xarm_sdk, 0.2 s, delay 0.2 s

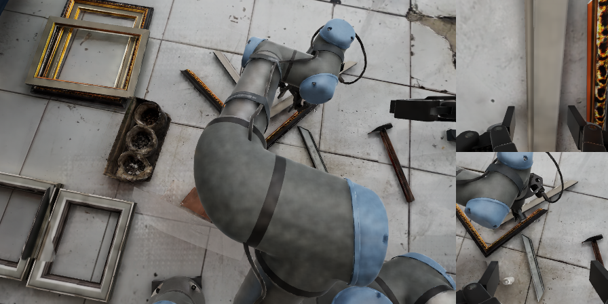R 376 -260 429, 47 1 -88, 0 -100 -1, 87. L 581 -166 19, -8 15 -98, -86 -50 0, 54. Camera 207 88 830, 26 -6 -97, -7 -100 4
right.set_servo_cartesian([376.0, -259.8, 428.8, -179.4, -27.8, -0.4])
right.set_gripper_position(849)
left.set_servo_cartesian([580.5, -165.5, 18.6, -179.8, 10.1, -59.7])
left.set_gripper_position(521)

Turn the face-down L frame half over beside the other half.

left.set_servo_cartesian([579.7, -165.4, 17.6, -179.8, 10.1, -60.2])
left.set_gripper_position(109)
